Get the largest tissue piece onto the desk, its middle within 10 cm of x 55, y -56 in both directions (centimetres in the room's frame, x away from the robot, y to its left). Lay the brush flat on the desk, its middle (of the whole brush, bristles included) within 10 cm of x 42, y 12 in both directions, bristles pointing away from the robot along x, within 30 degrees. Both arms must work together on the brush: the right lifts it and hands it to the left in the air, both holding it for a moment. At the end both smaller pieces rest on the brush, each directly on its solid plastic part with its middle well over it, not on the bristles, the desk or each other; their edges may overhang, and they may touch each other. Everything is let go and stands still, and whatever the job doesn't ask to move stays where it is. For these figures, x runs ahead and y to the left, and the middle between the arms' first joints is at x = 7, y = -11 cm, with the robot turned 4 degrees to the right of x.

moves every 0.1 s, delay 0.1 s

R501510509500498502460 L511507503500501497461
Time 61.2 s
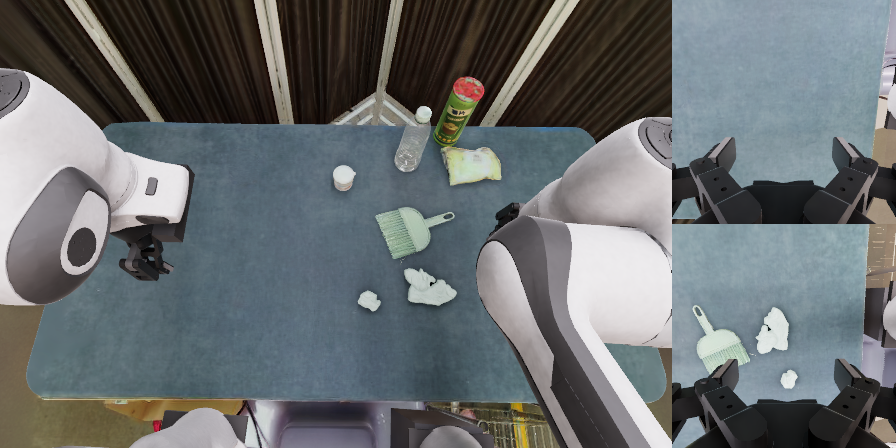C568 R564640289498600498493498400085e559553172 L437636298501600502499502400085e433554178

R503520519500496503460 L522514506499502495461
R505537535499492506463 L541527511498505490465
R507553548498490509472 L556539515498507487474
R507565557496488511481 L565548518497508485485
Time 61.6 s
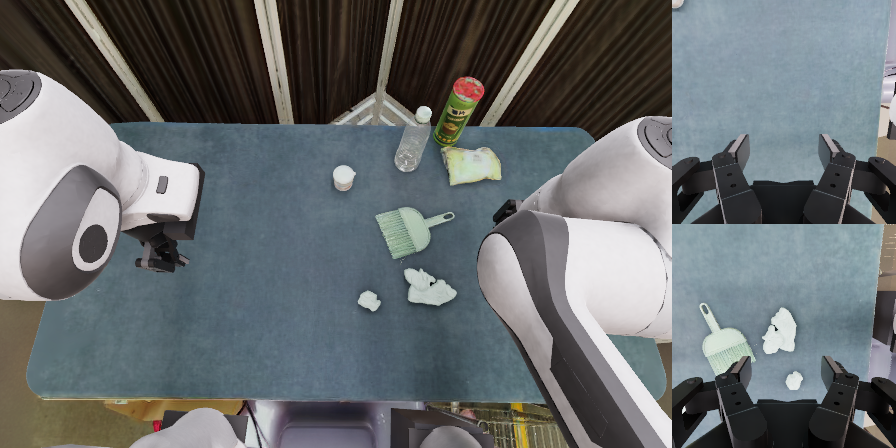C568 R565646295495600501499501400053e560550181 L446640300509600502496502400052e432552183

R507571564495487512490 L568553519496508485494
R508572568495486512500 L569554519496508484500
R509573571496486511500 L568553520496508484500
R510573572497486511500 L567553521496508484500
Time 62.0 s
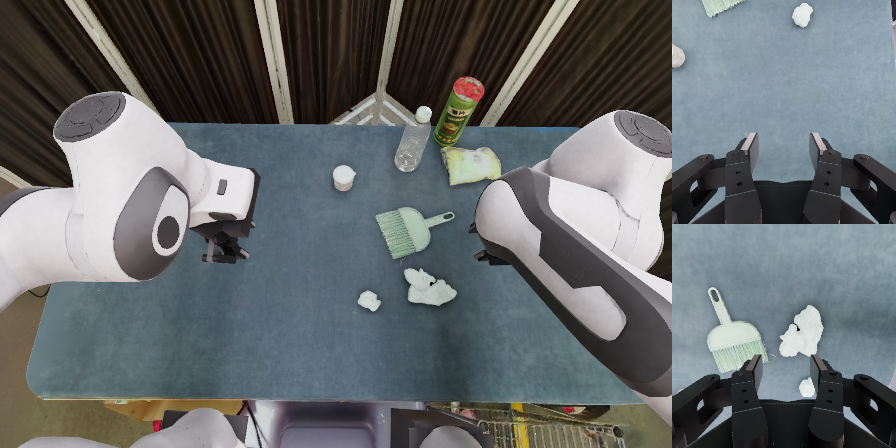C568 R567661309484599498510499401043e563546204 L465652304523597498489501401046e431548196

R510573572497486510500 L567551523496508484500
R510572571497486510500 L566549525496508484500
R510571570498486510500 L565549527497508485500
R510563562498488508500 L555544525498507488500
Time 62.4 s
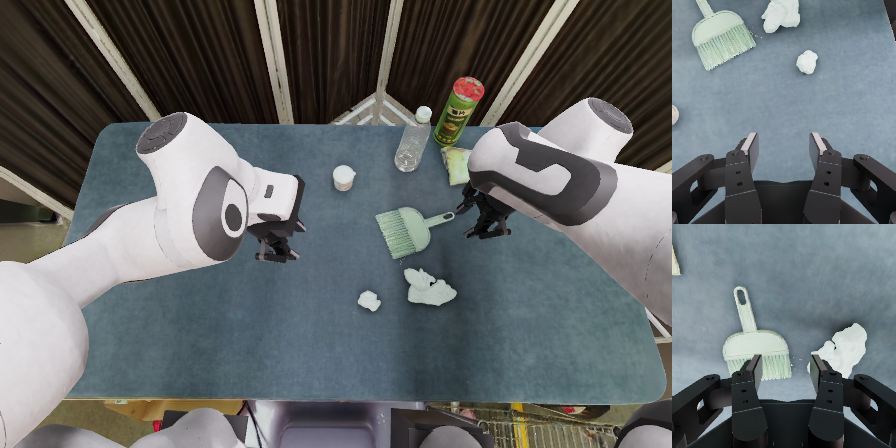C568 R569680326474596493523499403043e563551235 L486665308539592492482499402046e435545215

R509555552498490508500 L546539524498506490500
R504537535498493506500 L528527519499504494500
R500521522498496505500 L515516515500503496500
R497508512499497504500 L506507510
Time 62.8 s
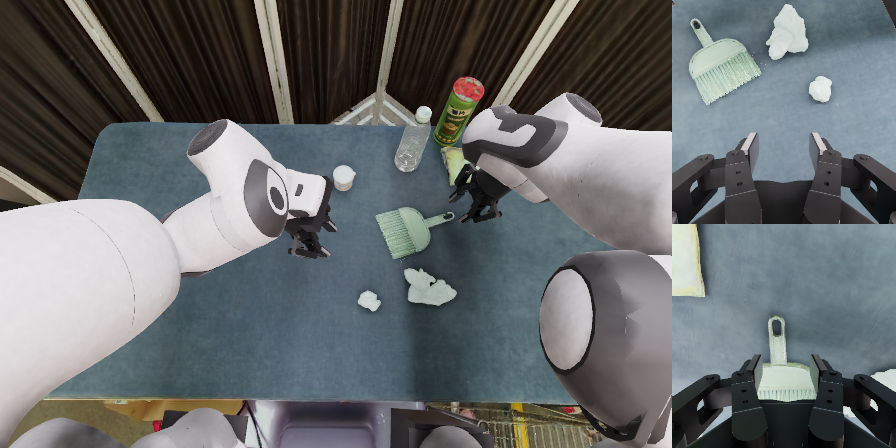C568 R573695340471595490532500405043e564561255 L498676312547587487476498403046e442547232

R496502506499498504500 L503502506
R496500503499499504500 L502500504
R497501501499499503500 L501501503
R498503501 L501501502
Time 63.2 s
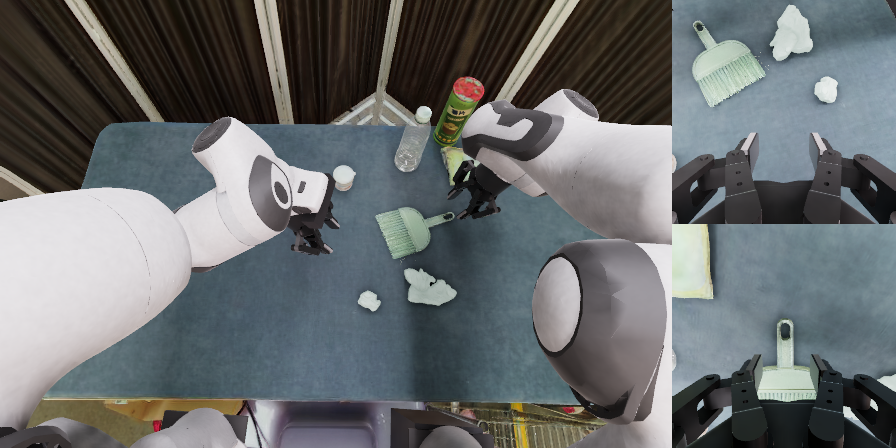C568 R572695342469595489533500406043e565563258 L499676314548587487475499403046e443548234

R499504501 L501502500
R499504501 L501502500
R499503501 L501502500
hold
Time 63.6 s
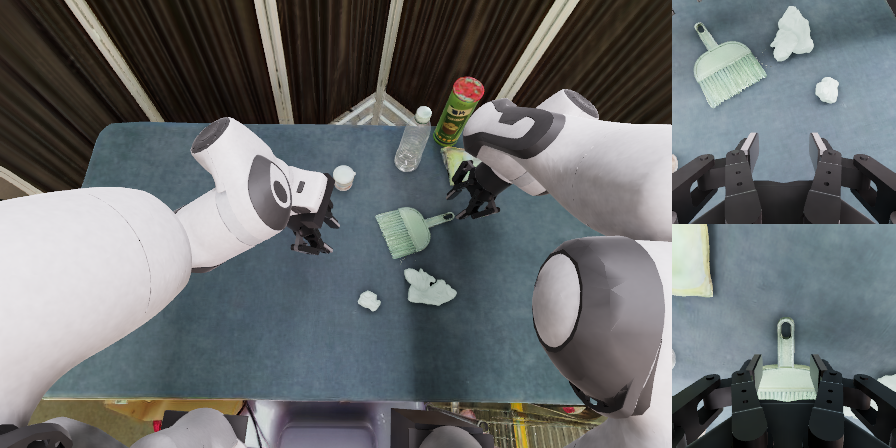C568 R572696342468594488534500406043e565563259 L499677314549586487475500403046e444548234

hold
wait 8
R501508499
R501516498
R501525499500501500500
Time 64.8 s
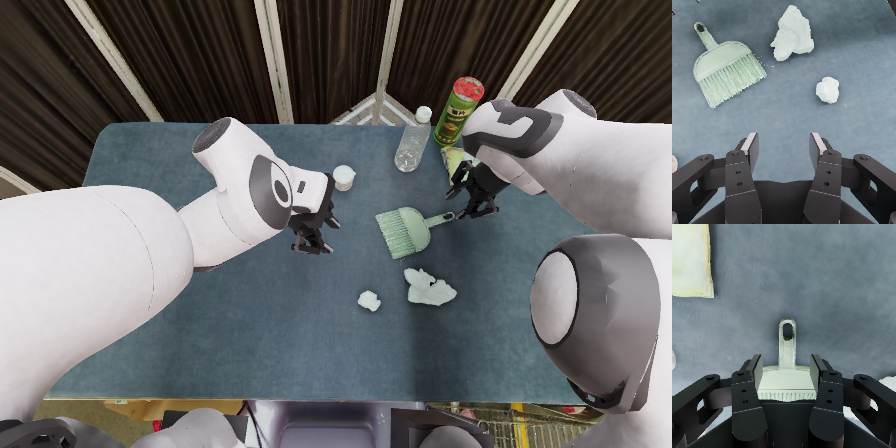C568 R572696342468594488534500406043e565564259 L500677314549586487475500403046e444548235

R501532499
R502531501
R503527503
R503522505
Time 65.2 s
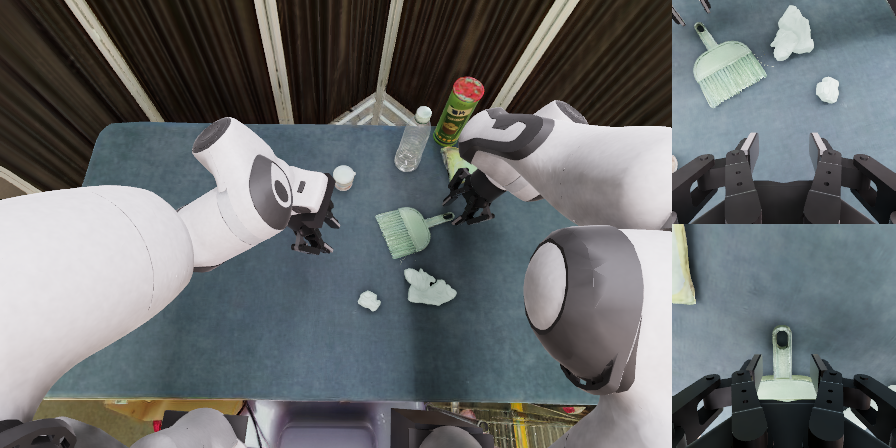C568 R571703340467593486533498406043e565567262 L500677314549586487475500403046e444548235

R503518506
R502513507503501499500
R502509507503501499500
R503506507503500499495
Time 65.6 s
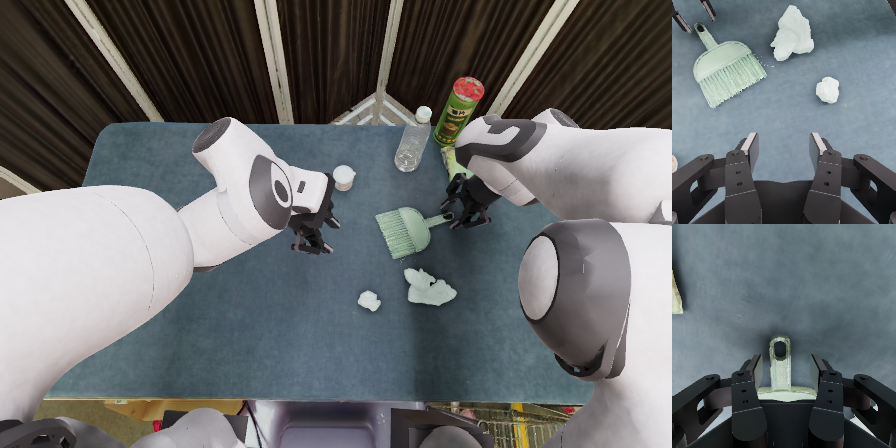C568 R571707340467593486533498406043e566568264 L500677314549586487475500403046e444548235

R503505507502500499495
R503505507502500498491
R502505506502500498495
R502506505502500499492
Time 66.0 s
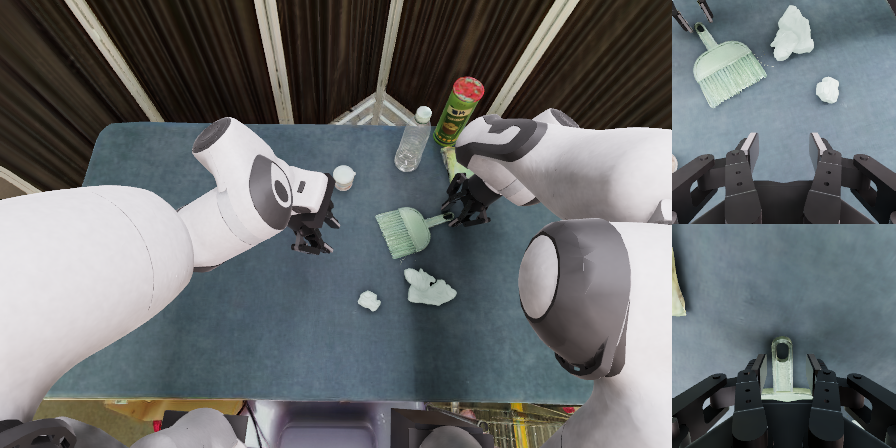C568 R572707341467593487533499406034e566569264 L500677314549586487475500403046e444548235

R501505503501500499495
R501503501501500500467
R501501501500500500472
R501500500500500500473
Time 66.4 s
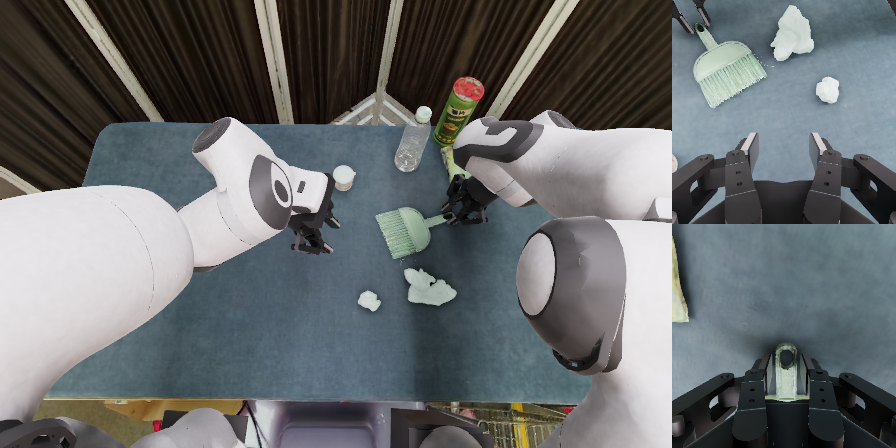C568 R572709342468594488533500406023e566569265 L500677314549586487475500403046e444548235

R500499500500500500481
R500500499500500500481
R499500499500500500481
R499484499
R500468499
R493453495500501500490
R486441489499503500490
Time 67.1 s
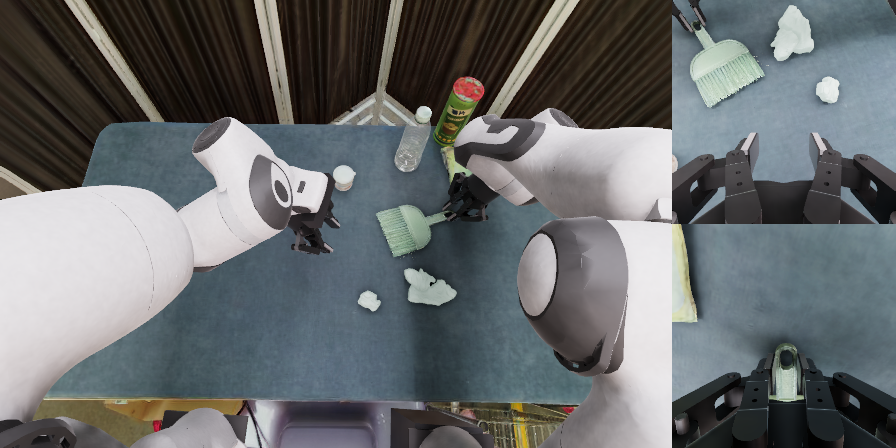C568 R572706343468594490533501406019e566568264 L500677315549586487475500403046e444548235

R467447474498509500490
R450459459497515499490
R431472444496520499490
R420481438497523499490
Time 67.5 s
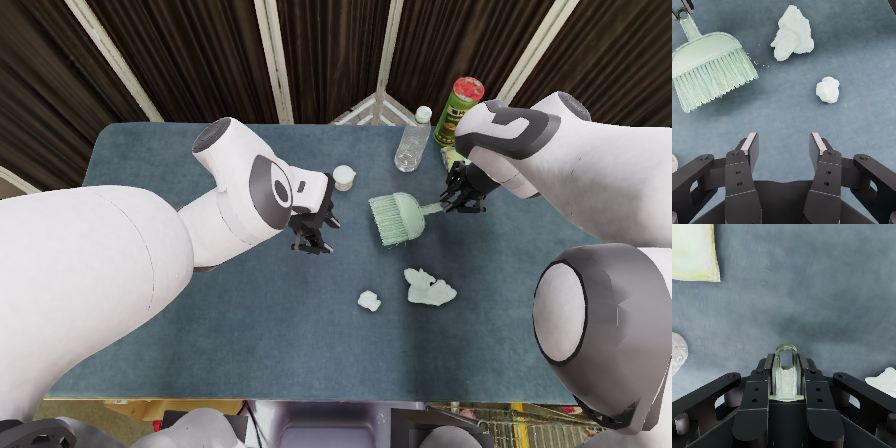C568 R564694342466594493524502403019e563561255 L500677315549586487475500403046e444548235

R416485435498525499490
R418485435499526498490
R422484436500526498490
R426483437500526498490
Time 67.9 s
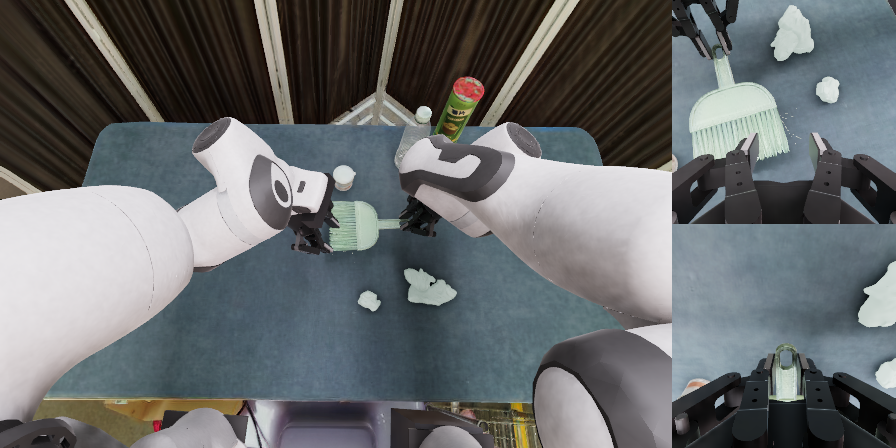C568 R534691326465594500498500400019e556553241 L500677315549586487475500403046e444548235

R438484444500523499490
R450486452500519499490
R473489466500513499490
R491492478500509499490
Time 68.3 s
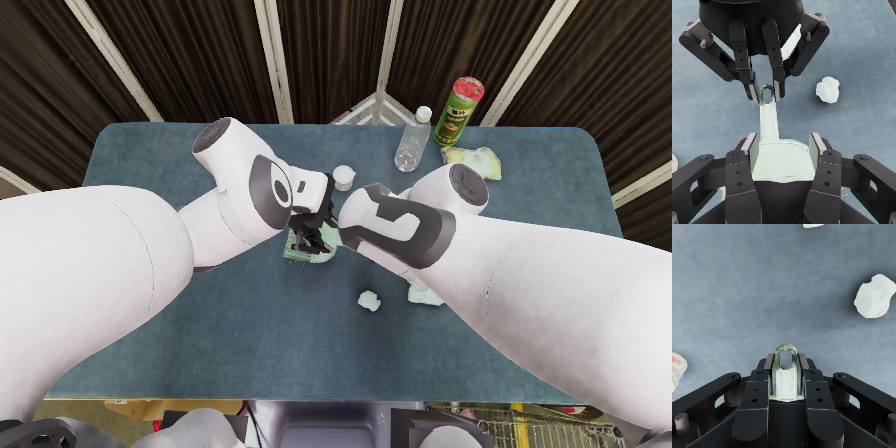C568 R516689315466594506482500402019e552549232 L500677315549586487475500403046e444548235

R503494487500506499490
R506495491500504500490
R505496492500503500490
R505496492
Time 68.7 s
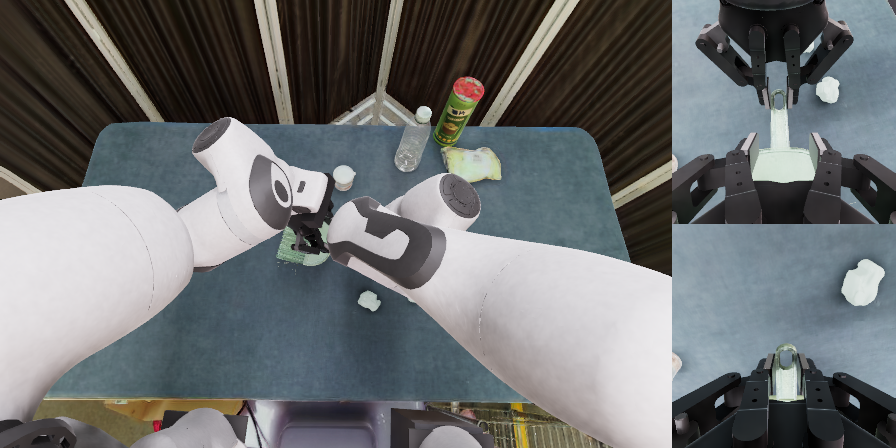C568 R514688312466594508478500403019e552549229 L500677315549586487475500403046e444548235

R504496492
R502496494
R500497496
R499498498
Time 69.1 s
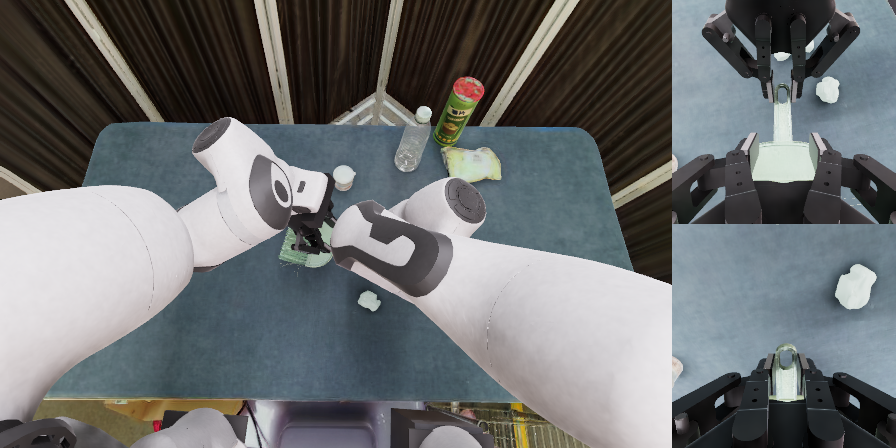C568 R516687311467594508476500403019e552548227 L500677315549586487475500403046e444548235

R498500499
R498501500
R499502501
R499502502
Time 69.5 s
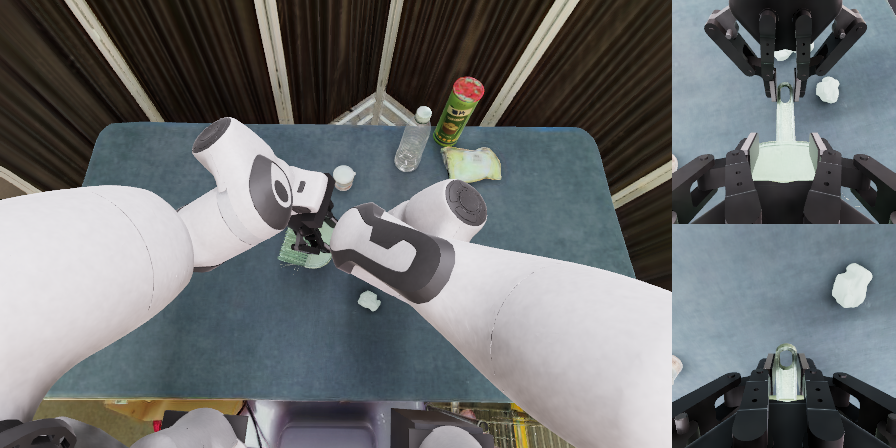C568 R515687310467594509476500403019e552548226 L500677315549586487475500403046e444548235

R500502502
R500502502
R500502502
R499502502
R499502502
R499502502 L505507498
R499502502 L510514497500499500500
R499501502 L515522496
R499501502 L518528496500499501500
R499501502 L517528498
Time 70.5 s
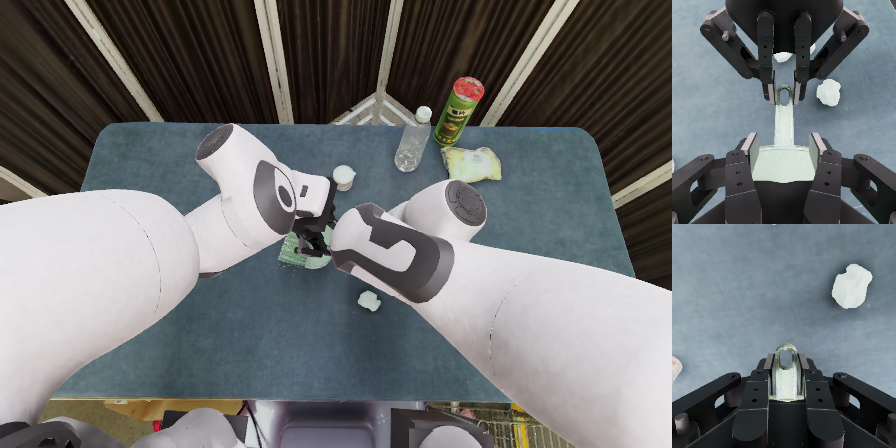C568 R515687310467594509475500403019e552548226 L501679313549586488477500403046e445548235

L515526500
L512521502
L511518503
L509513505
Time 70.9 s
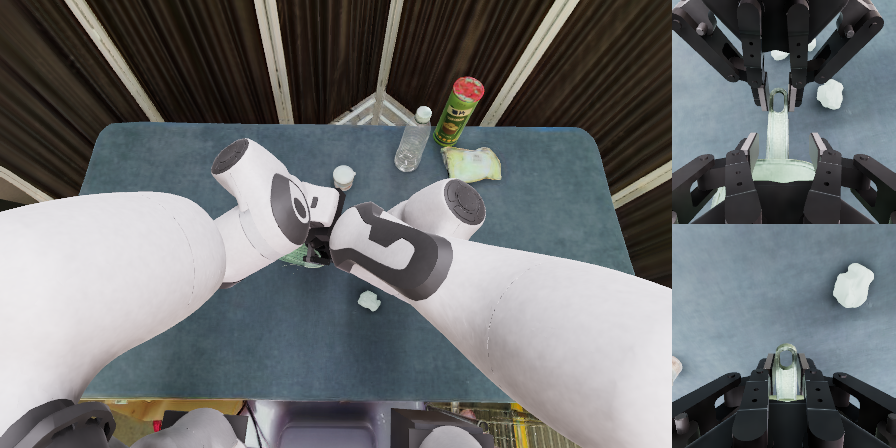C568 R515687310467594509475500403019e552548227 L504685311548587488477499403046e447550238

L509510506
L508507506
L508506507
L508506507
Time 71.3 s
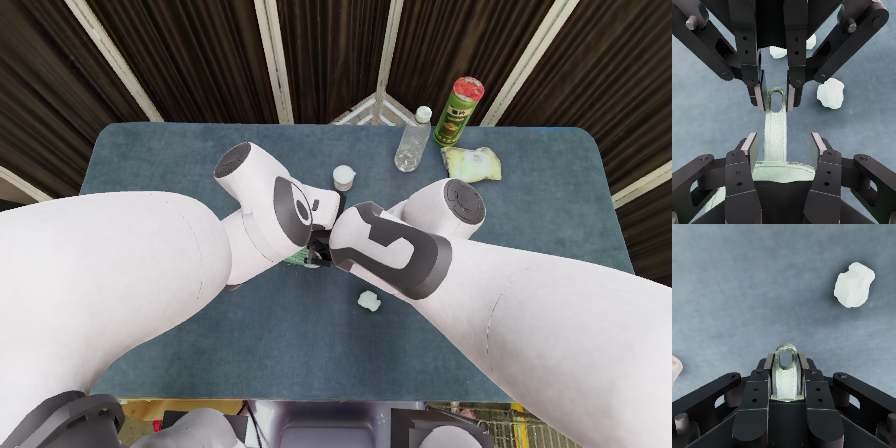C568 R515687311467594509475500403019e552548227 L504686311548587488478499403046e448550240

L508506506
L507506506
L505505504
L503503503500500500460
